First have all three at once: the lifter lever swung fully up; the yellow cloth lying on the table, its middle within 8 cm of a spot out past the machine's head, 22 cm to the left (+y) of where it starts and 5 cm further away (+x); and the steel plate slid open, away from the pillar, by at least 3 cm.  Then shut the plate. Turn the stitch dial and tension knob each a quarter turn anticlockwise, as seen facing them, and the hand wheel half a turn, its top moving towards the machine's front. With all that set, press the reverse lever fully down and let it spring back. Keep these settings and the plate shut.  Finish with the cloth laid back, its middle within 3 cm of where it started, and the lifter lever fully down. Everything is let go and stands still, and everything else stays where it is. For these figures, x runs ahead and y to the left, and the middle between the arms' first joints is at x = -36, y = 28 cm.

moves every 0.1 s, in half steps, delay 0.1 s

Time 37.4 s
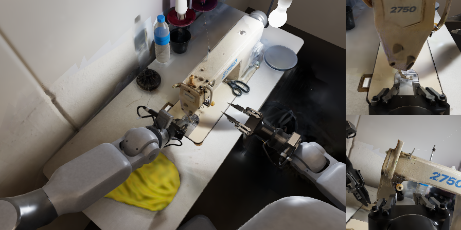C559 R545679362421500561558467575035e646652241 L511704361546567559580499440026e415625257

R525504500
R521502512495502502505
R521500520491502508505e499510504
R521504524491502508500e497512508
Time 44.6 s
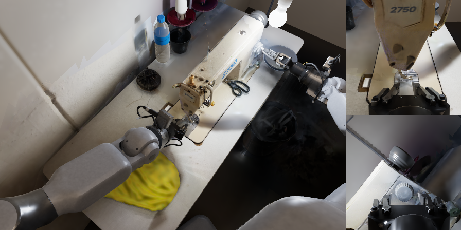C559 R589679431425500567544575549058e636651295 L511704361546567559580499440026e415625257

R496504505e499490508
R494502506
R494500506
R494500506
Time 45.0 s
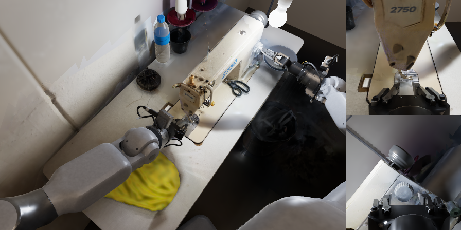C559 R587680432425500567544575549058e635651297 L511704361546567559580499440026e415625257

R494504506
R494504506
R496504505500500500475
R499502502500500500475
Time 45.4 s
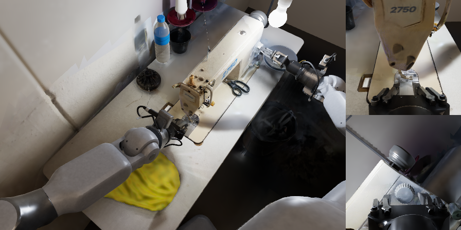C559 R586679433425500567544575549054e634652297 L511704361546567559580499440026e415625257

R502502501498500499483
R502504501498500499491
R502504501500500500490
R502504501500502500490
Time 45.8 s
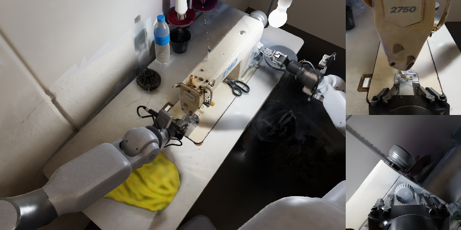C559 R586679433425500566544575549043e634652298 L511704361546567559580499440026e415625257

hold
hold
hold
hold
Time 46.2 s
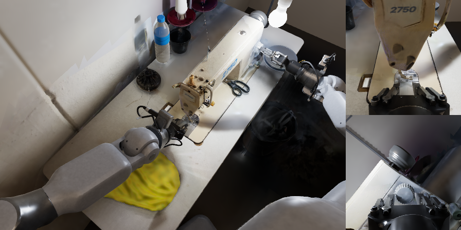C559 R586679433426500567544575549043e634652297 L511704361546567559580499440026e415625257

R500502500512500489490
R500502500524500479490
R500504500528500474490
R500504500528500474490
R500504500527500476490
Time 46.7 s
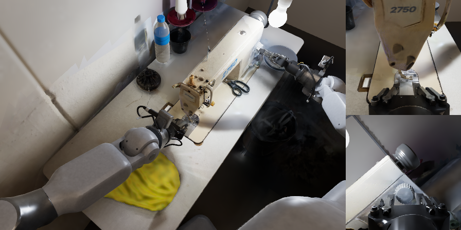C559 R586680433425500567556555562043e634652298 L511704361546567559580499440026e415625257

R500504500527500476490
R500504500527502476490
R500504500527502476490
R500504500527500476490
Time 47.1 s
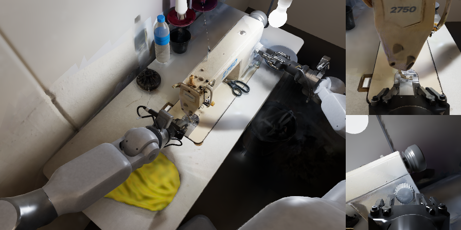C559 R586681434426499567564529571043e634652298 L511704361546567559580499440026e415625257

R500502500528500474490
R502502501527500476490
R500502500527500476490e496512499
R500502500527500476490e496514499
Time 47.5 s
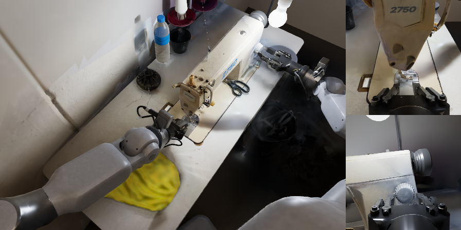C559 R586681434426500567567504574043e634652299 L511704361546567559580499440026e415625257

R500502500527500476490
R500502500527500476490
R500502500527500476490
R500502500527500476490
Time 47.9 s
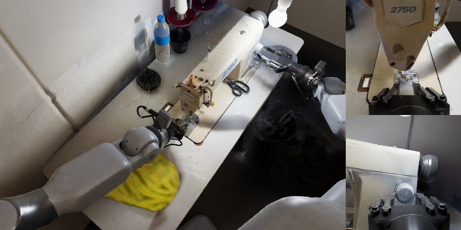C559 R587682434426499567565475572043e633653299 L511704361546567559580499440026e415625257

R500502500527498476490e494518500
R500502500527498476490e492524499
R499500502527500476490
R499502502527500476490
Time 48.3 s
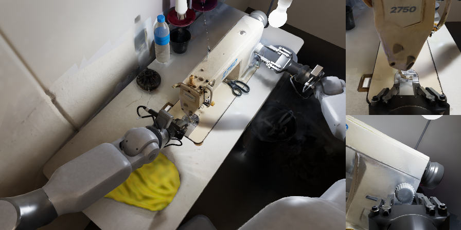C559 R587682435426499567558449564043e632656299 L511704361546567559580499440026e415625257

R500502500527500476490e482554490
R498500499515500486490e483554488
hold
hold
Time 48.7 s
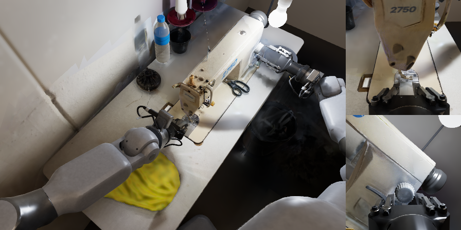C559 R588682435426500567550432554043e630662298 L511704361546567559580499440026e415625257

hold
hold
hold
hold
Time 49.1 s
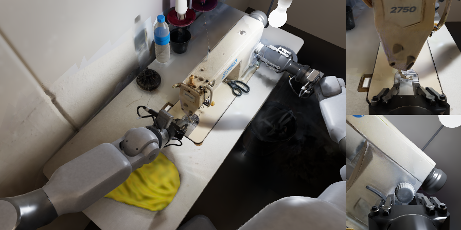C559 R588682435426500567550433555043e630662298 L511704361546567559580499440026e415625257

R500500500500500500514
R502502501500500500514
R511500493500500500511
R522498486e502520482
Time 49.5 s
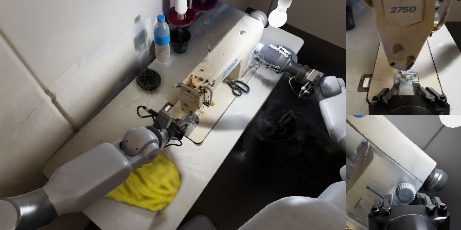C559 R588683435426500567550433555054e630662297 L511704361546567559580499440026e415625257

R527496482e501526477
R520492490
R519490494496502505500
R522486493493504508500
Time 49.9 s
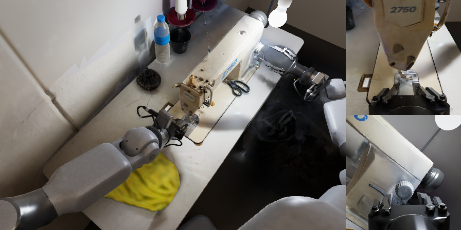C559 R592682432426500567550434555055e630665294 L511704361546567559580499440026e415625257

R527484495490504509500e498518487
R521486495493502508500e490526492
R516476508488504517505
R511476517479506524505
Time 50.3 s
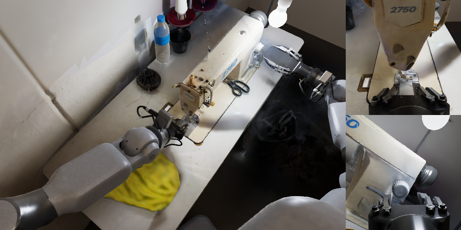C559 R596681431427500568556442559056e630668292 L511704361546567559580499440026e415625257

R510472520476506528506
R508474520476506528500
R510474520476506526500
R508474520476506526500
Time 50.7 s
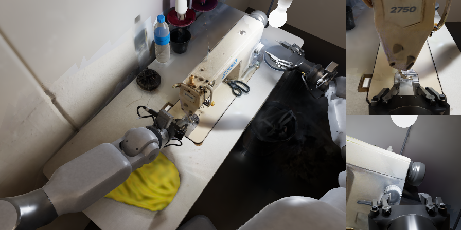C559 R597677434430500572568466566061e630668293 L511704361546567559580499440026e415625257

R508472520476506526505e494506504
R508472520476506526505
R510470520476508528506
R510474520476508528500
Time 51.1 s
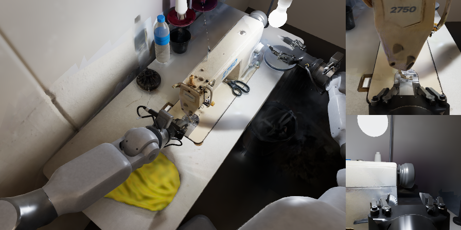C559 R599673438433501575574494567066e629668294 L511704361546567559580499440026e415625257

R508474520476506526500
R509474522476506526500
R509470522476506528505
R510474520476508528505
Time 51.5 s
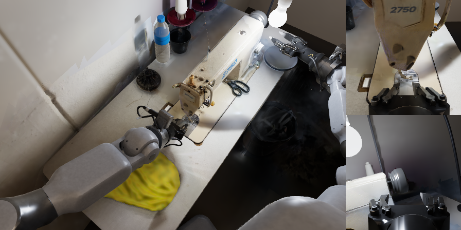C559 R600668442436503577576522562069e628667295 L511704361546567559580499440026e415625257

R512474521476508526506
R508474520476506526500
R509474524476506528500
R508476526476508528500
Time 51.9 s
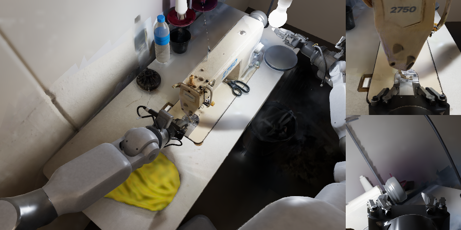C559 R601664446439505579571547552075e627667298 L511704361546567559580499440026e415625257

R501482528480506521505e500476519
R492484525487504514505e504470518
R493494525485504512500
R492494525487504513500
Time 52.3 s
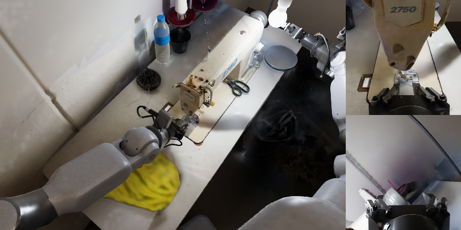C559 R600660451441508580565564542079e626663302 L511704361546567559580499440026e415625257

R490494524493502508500e499476516
R484498522e504470514
R488504521
R487502521
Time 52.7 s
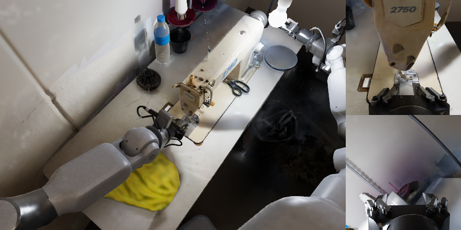C559 R596659455440508580561569539079e625660306 L511704361546567559580499440026e415625257

R486500523
R484502522e495482515
R484500522e497478514
R489502519
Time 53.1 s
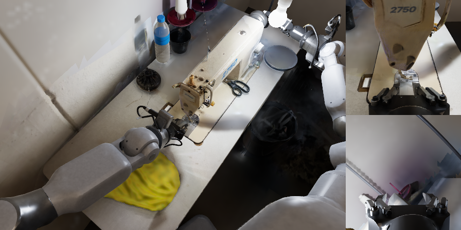C559 R591659459440508580561569539079e623658309 L511704361546567559580499440026e415625257

R488502521
R486506523
R485506520e488492515
R487502519e491488514
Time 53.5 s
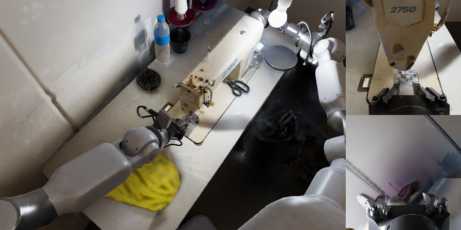C559 R587660463440509580561569538079e620657313 L511704361546567559580499440026e415625257

R492504518
R492502516
R491504514
R493502514
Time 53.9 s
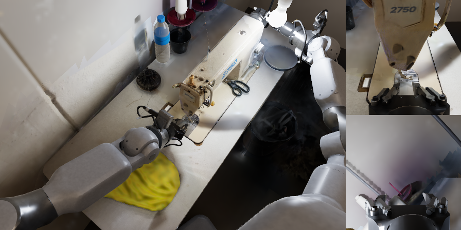C559 R584661466441509580562569538079e617656316 L511704361546567559580499440026e415625257

R499502510
R504506506e506488500
R508512503e510486497
R508516501
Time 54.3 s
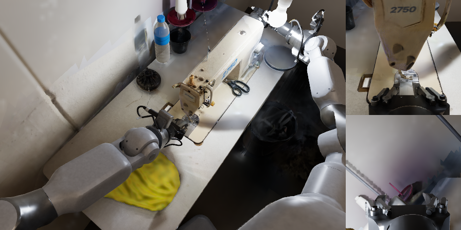C559 R582662467440508580561569539079e616656317 L511704361546567559580499440026e415625257

R508512503
R508516503
R508518503
R508522503
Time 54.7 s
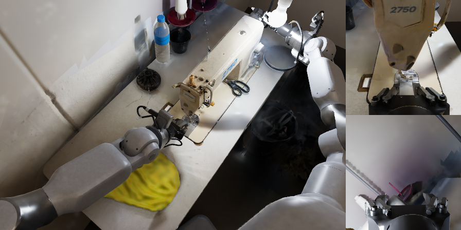C559 R583662467440507580561569539080e616655317 L511704361546567559580499440026e415625257

R508526503
R508528501e507494498
R508532501495504496500e507492498
R508536501495502496500
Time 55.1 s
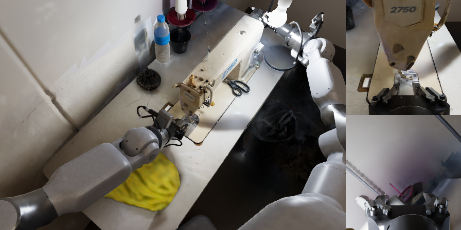C559 R583662467440505580560569540081e617655317 L511704361546567559580499440026e415625257

R506540500495502496500
R506544502493502496500
R506546500494502494500
R506546500494502494500
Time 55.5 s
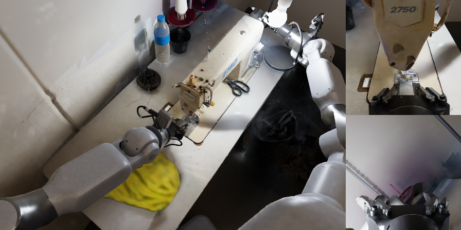C559 R583662467440504580560569541082e617654317 L511704361546567559580499440026e415625257

R506546500491502495500
R506546500491502495500
R506546500491502495500
R506546500492502493500
R506546500492502493500
R506546500491502495500
R506546500491502495500
R515542494492502493500
R524540487492502493500
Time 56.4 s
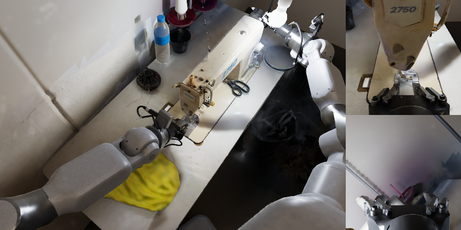C559 R583662467440504580559569541082e618654316 L511704361546567559580499440026e415625257

R529540483492502493500
R529542484493502496500
R529542484493502496500
R529540484494502494500
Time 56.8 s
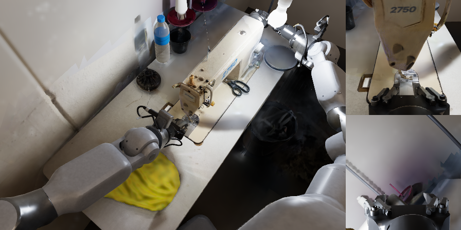C559 R587662464440504580559570541082e621653314 L511704361546567559580499440026e415625257

R529538484494502494500
R529536484493502496500
R529534484493502496500e522480484
R529534484494502494500e522478484
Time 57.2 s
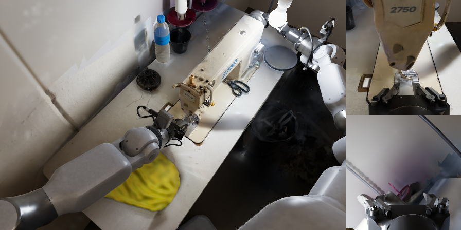C559 R591663461440505580559570540082e624652311 L511704361546567559580499440026e415625257

R527532484494502494500
R524528485495502496500
R515510493
R507492498
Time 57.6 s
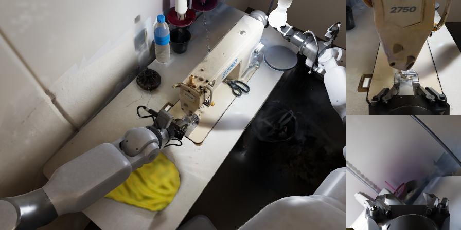C559 R595666458441508580561569538082e628648308 L511704361546567559580499440026e415625257

R502472501
R504458501
R495468509
R484486516
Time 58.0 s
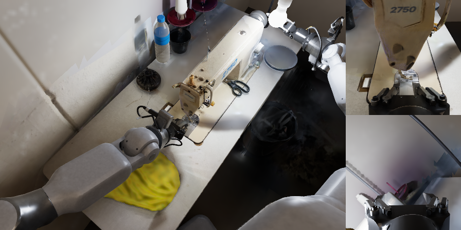C559 R595661458441509580562569538081e629646308 L511704361546567559580499440026e415625257

R479494518
R485494520
R487492521
R493494514
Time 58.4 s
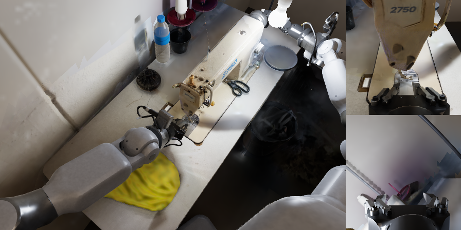C559 R590659461441509580561569538081e626648311 L511704361546567559580499440026e415625257

R491498514
R488502517e487498513
R483504519e484500516
R487502521
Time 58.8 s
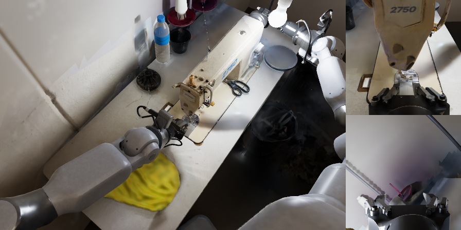C559 R586659464440509580561569538081e623649314 L511704361546567559580499440026e415625257

R484502522
R491502514
R502512507
R509524503
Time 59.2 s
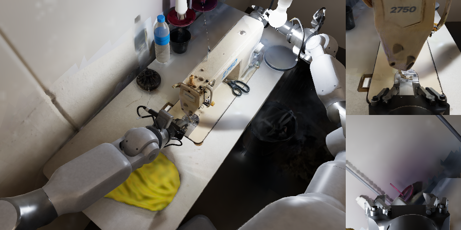C559 R583660467441509580561569538081e619650316 L511704361546567559580499440026e415625257

R506530502
R508522503
R508524503
R508536503
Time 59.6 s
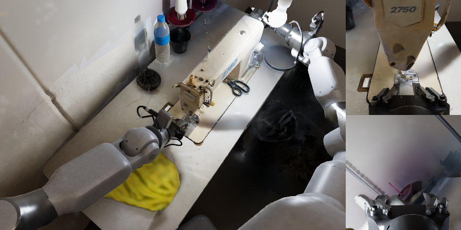C559 R583662467440507580560569539081e618651317 L511704361546567559580499440026e415625257

R508540503
R516540495496502494500e511492493
R525538488494502494500e520488486
R529540483492502493500
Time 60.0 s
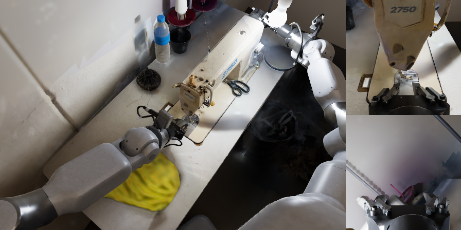C559 R583662467440504580559570541082e619651316 L511704361546567559580499440026e415625257

R529538484494504494500
R529538484494502494500
R529538484494502494500
R529538483493502496500
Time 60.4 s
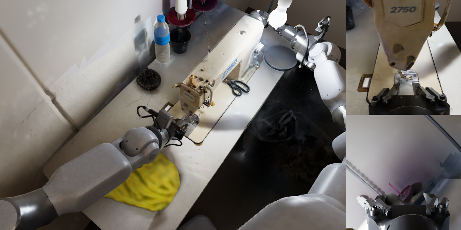C559 R588662463440505580560569540082e623649313 L511704361546567559580499440026e415625257

R529536484494502494500
R527534484494502494500
R526534486493502496500
R518532489495502496500
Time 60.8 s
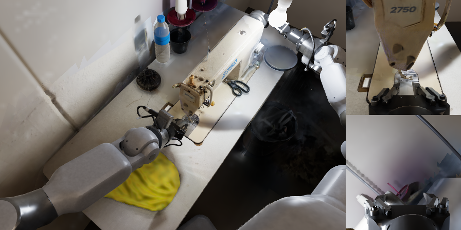C559 R592663460441505580560569540082e626647311 L511704361546567559580499440026e415625257

R518528491495502496500
R518526489496502494500
R516522491495502496500
R510506497
